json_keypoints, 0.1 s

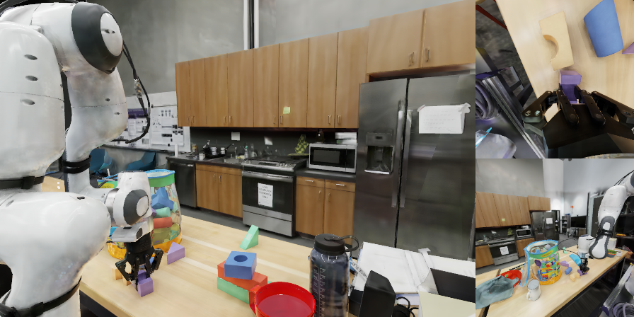R 317 150 17, 0 0 -100, 94 -35 0, 31. Camera -173 -478 490, 86 50 -14, 50 -87 -3
{"arm": {"points": [316.6, 149.6, 136.8, 292.8, 158.5, 16.7, 341.1, 140.6, 16.8]}}

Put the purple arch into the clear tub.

{"arm": {"points": [316.0, 150.3, 140.4, 307.2, 153.4, 20.4, 326.0, 146.4, 20.5]}}
